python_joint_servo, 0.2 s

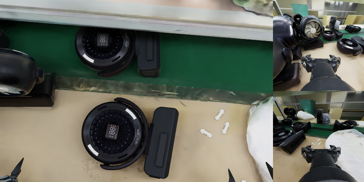R joints -116 72 69 135 25 -29 -30, 304 -334 118, 79 20 -57, 25 -97 0, 103. L joints 110 -81 -73 -135 -13 34 44, 290 334 107, 77 -20 -60, -25 -97 1, 103. Camera 304 -30 993, 21 2 -98, 8 -100 0
right.servo_j([-2.031, 1.257, 1.204, 2.354, 0.431, -0.501, -0.518])
right.gripper.move(0.103)
left.servo_j([1.923, -1.416, -1.281, -2.360, -0.232, 0.589, 0.774])
left.gripper.move(0.103)

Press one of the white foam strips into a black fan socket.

right.servo_j([-2.005, 1.273, 1.157, 2.376, 0.414, -0.556, -0.453])
right.gripper.move(0.063)
